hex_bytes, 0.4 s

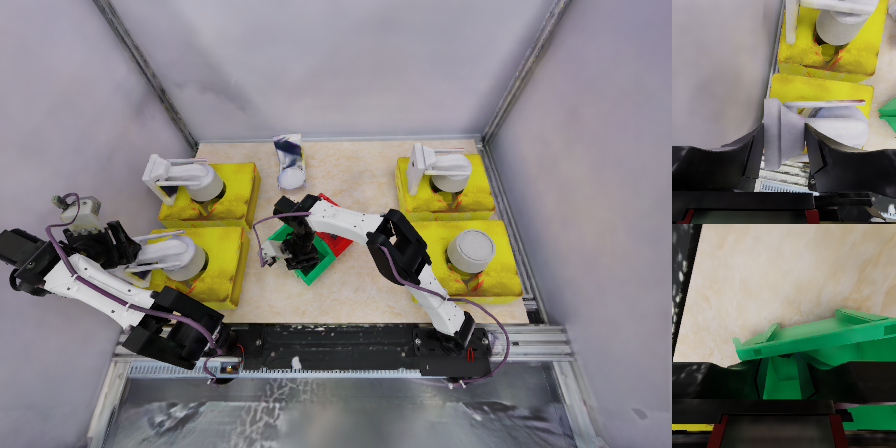R -129 829 330, -35 87 -35, -54 12 84, 40. L -538 627 299, -15 63 76, 99 2 17, 55. Camera 857, -3 87 49, 100 3 0

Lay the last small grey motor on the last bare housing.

7F47F88178187F88058578017FB80180080B7E8D47
